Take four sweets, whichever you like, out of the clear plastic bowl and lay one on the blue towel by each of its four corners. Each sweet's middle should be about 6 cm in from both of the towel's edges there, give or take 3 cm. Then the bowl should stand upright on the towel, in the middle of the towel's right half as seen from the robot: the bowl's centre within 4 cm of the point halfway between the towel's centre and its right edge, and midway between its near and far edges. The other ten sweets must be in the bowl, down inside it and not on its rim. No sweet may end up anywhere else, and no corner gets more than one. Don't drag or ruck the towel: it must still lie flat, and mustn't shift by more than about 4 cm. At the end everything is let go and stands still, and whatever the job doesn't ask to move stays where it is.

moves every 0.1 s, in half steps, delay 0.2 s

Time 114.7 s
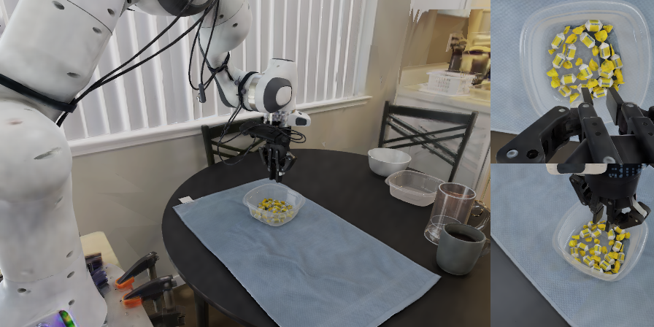C523 R523615479498600498426500567022e464485400

R509590501506430498500
R509574507507458497500
R511554511507478495500
R511540513507486495500
R511532513505488496500
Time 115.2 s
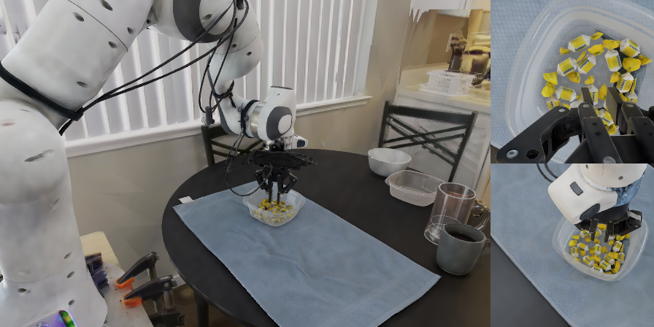C523 R522633476498600497404499530022e471494402

R512530510504490494500
R512530510504492494500
R510532509506492493500
R510524509506492493500
R512516508504494494500
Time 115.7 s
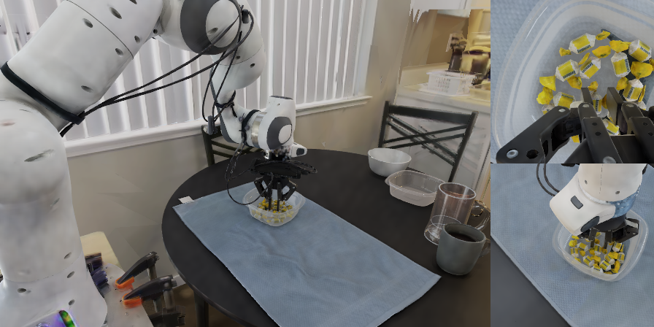C523 R522639477497600498404498527022e473498403

R513508506504494494500
R513506506504494494500
R510506505504494494500
R510506505504494494500
R510506503502494495500
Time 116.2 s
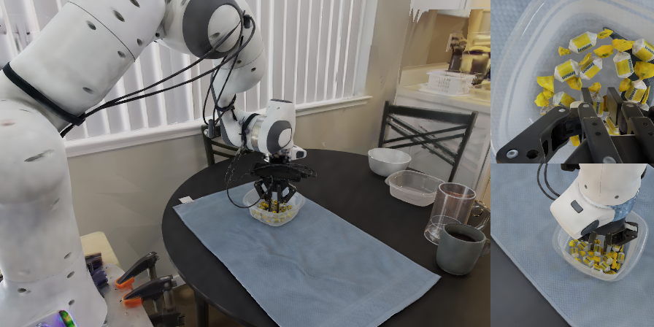C523 R522640478498600498404498527022e474499404

R506506500
R504506499
R501506497
R500506496
R500506496
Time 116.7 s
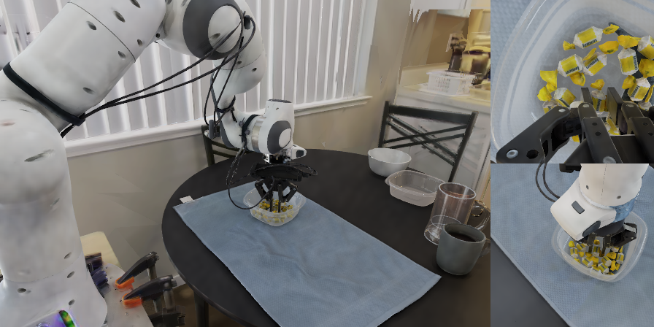C523 R524641478500600499403500524022e474500404

R499506496
R499504496500500500478
R499504496500500500478
R498504494500500500481
R498506494501500502487
R498504494501500502487
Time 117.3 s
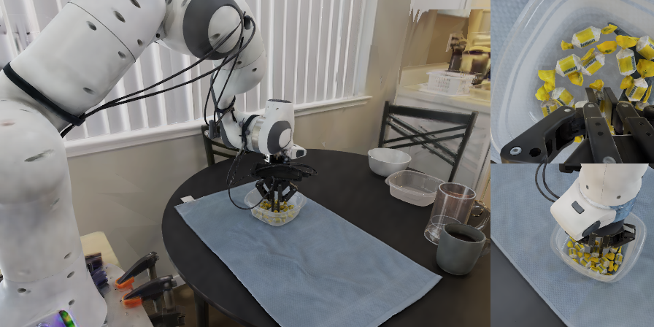C523 R524641479501600500403501524014e474500404

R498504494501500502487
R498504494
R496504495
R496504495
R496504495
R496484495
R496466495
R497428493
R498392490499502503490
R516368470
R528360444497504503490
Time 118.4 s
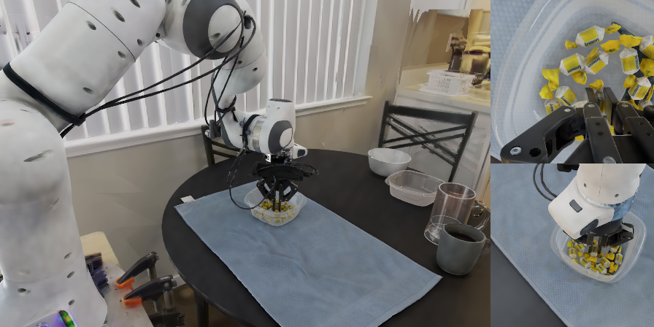C523 R525639479501600501403501524013e474499403

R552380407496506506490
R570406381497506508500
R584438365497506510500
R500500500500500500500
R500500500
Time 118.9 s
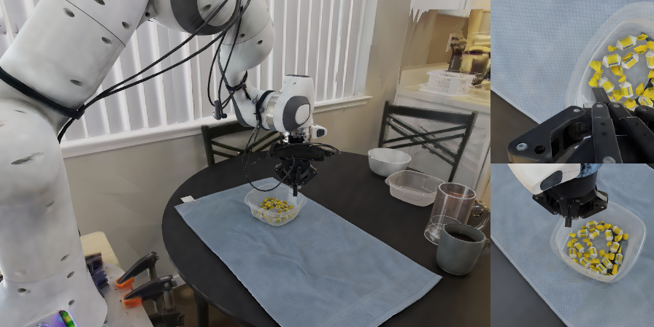C523 R540621469504600500404504526000e473490395

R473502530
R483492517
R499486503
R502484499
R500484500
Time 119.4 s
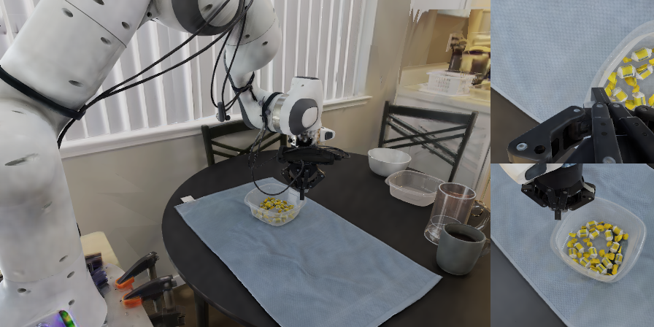C523 R542623466504600501403503524000e475490393

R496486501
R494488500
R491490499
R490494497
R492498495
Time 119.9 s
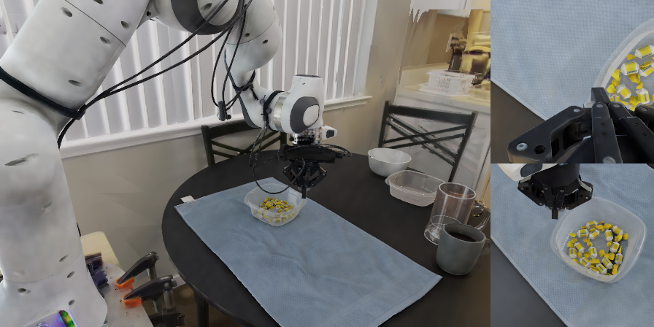C523 R543621467505600501403504526000e475490393

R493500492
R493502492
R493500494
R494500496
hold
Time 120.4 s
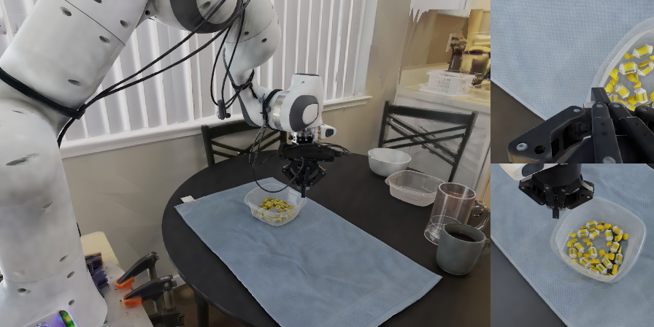C523 R543621467504600501403504526000e474489393

hold
hold
hold
hold
hold
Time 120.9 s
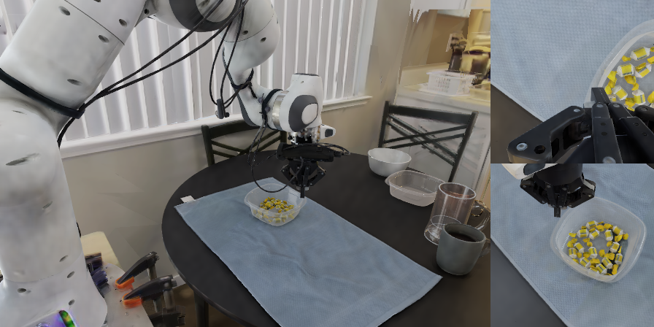C523 R542621466504600500404504526000e474489393

R483496517499494503522
R465492532499486503522
R435490559500476504519
R412488578500468504510
R416490573498466505500
R431492561498468505500
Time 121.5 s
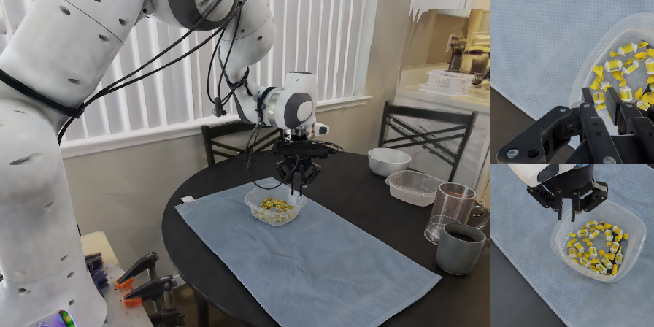C523 R536620471503600500402503521021e472488395

R463494533499476503500
R493496515500486500500
R510498505500492500500
R513500501500494500500
R513500501
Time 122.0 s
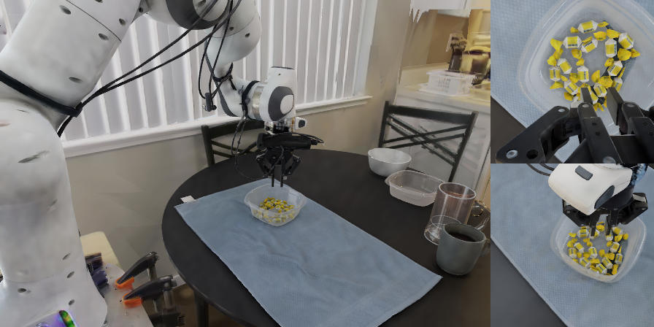C523 R524619480500600499400500507022e469488398

R514498503
R512500504
R510500505
R504504505
R502506506
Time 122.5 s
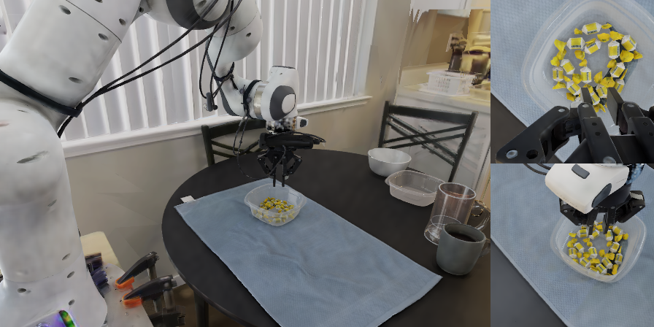C523 R525618479500600499400500506022e469488398

R500508504
R500508504
R501506504
R501504504
hold
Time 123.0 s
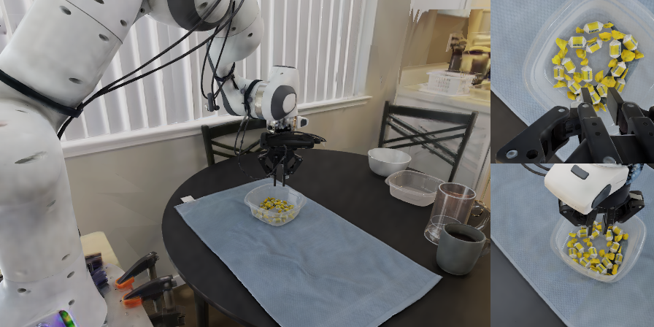C523 R526618480500600499400500505022e470488397

hold
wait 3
R497516499
R496534501
R496558501
R500578504
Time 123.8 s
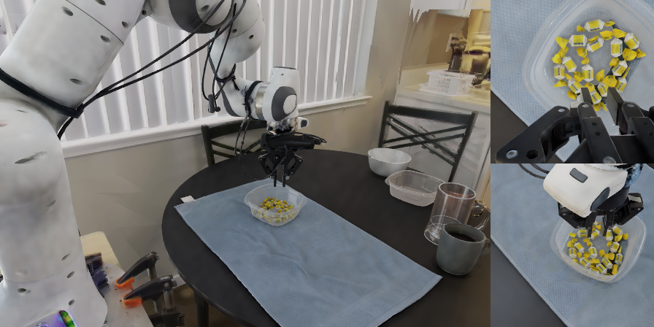C523 R526619480500600499400500504022e471489398

R504580509
R508576510502502495500
R511562511504502494500
R511548511504502494500
R511540511502502495500
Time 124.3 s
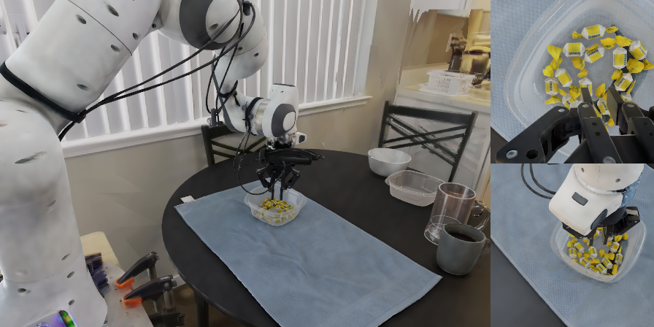C523 R524631479498600498400498504022e474495400

R510534509502502493500
R510534509502502493500
R508534510502502493500
R508526510502502495500
R509518507502502495500
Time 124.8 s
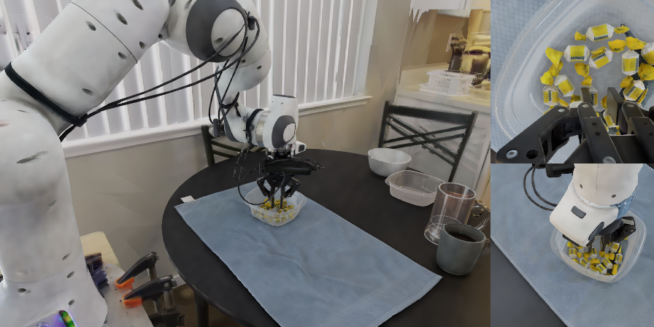C523 R524638479498600498400498504022e476500402

R507514506502502495500
R505512507502502495500
R507508506502502495500
R507504506502502495500
R506504504
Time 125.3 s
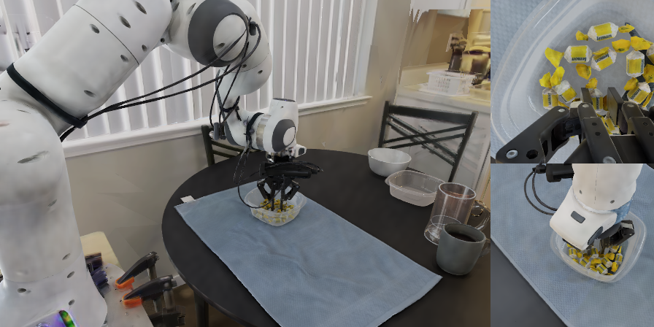C523 R525640480498600499400498504022e476502403

R503502503
hold
hold
hold
hold
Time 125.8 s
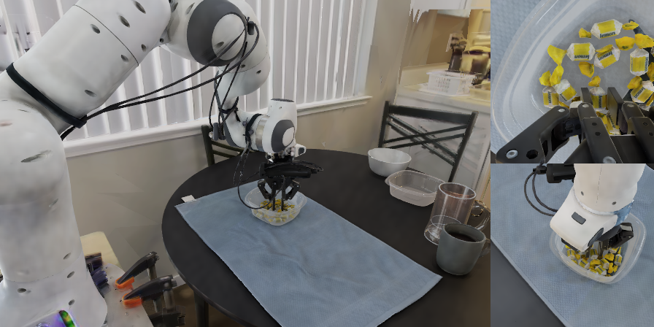C523 R526640481500600499400500505022e476502404

R497502499
R497502497
R497502499500500500478
R496502500500500500478
R496502500500500500481
R497502497500500500487
R497502497500500500487
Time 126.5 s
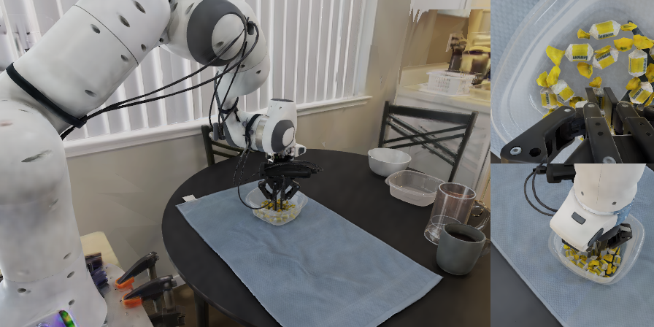C523 R526641481501600500400501505013e475502404

R497502497500500500487
R497502497
R497502497
R497502497
R497500497
R497482497
R497464497
R498426494500502500490
R499390492500504500490
R518370469499508503490
R532362443497510503490
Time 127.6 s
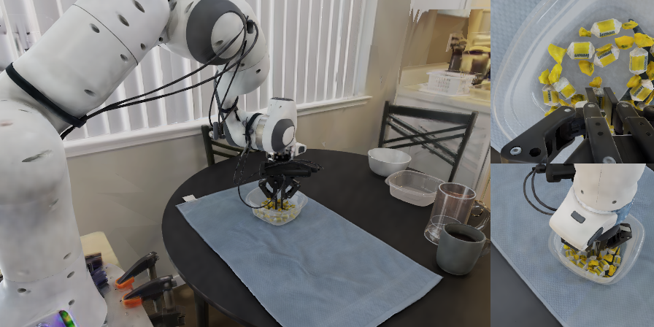C523 R527638481502600500400502505013e475500403

R560384404496512506490
R582408377496510506490
R597440360497510508490
R603462356498510507490
R605480359498510507490
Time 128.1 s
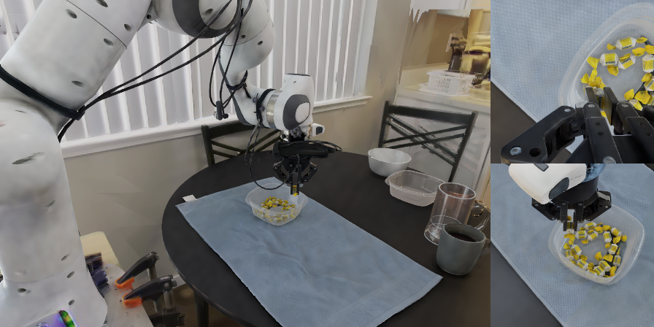C523 R539621471503600500401503514013e474491395

R603488367498510507490
R604496375498510507490
R607504382500512506490
R614514388500512506490
R619524391500510506490
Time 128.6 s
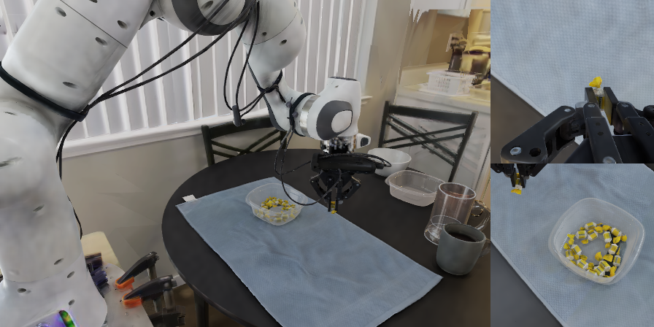C523 R561620444503600499403503524013e480491385

R621532392503510507490
R625538395503510507490
R619544403503508507490
R611550410503508507490
R591552435504506505490
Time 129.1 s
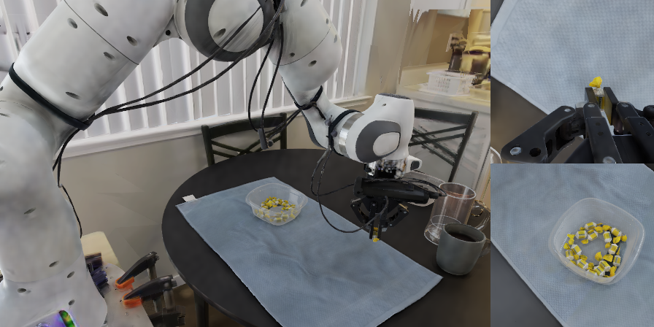C523 R583626420503600498406503533013e489499378

R574554453504504505490
R549548477504502505490
R530538495503500507490
R519528504503498507490
R513520506502496506490
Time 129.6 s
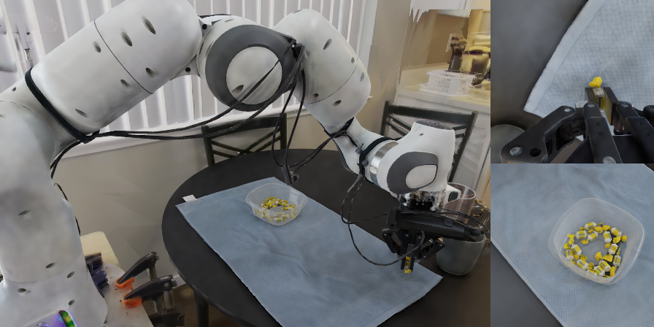C523 R596637407503600498408503538013e496513374

R509508507504496505490
R507500506504496505490
R504496505502496506490
R502496506502498506490
R502496506502498506490
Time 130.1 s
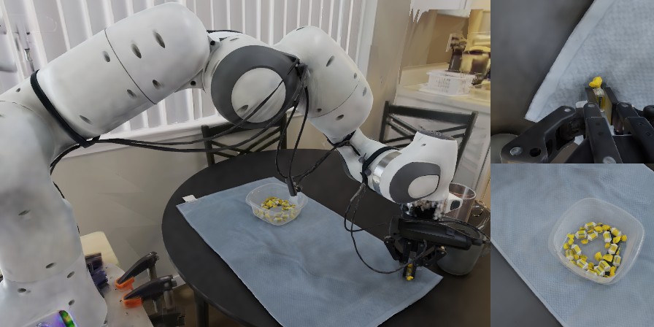C523 R598641407503600498408503539013e497518374

R500496504502498506490
R500496504502498506490
R500496504
R500496504
R501498502
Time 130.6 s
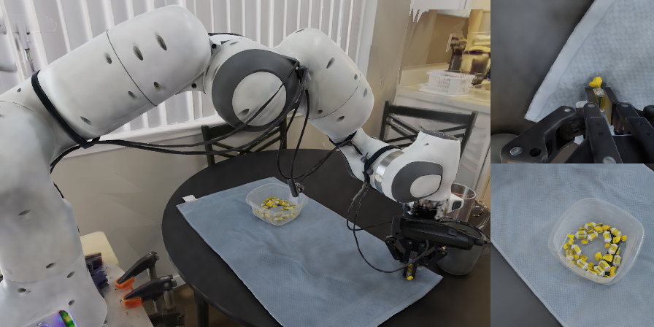C523 R598641407501600498408501538013e498519374

hold
hold
hold
hold
hold
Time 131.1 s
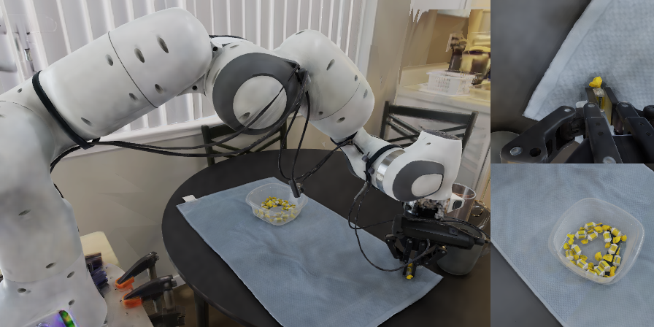C523 R598641408500600499407500538013e498520374

hold
hold
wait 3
R498498501500498500514
R498498501500498500514
R497496499500500500514
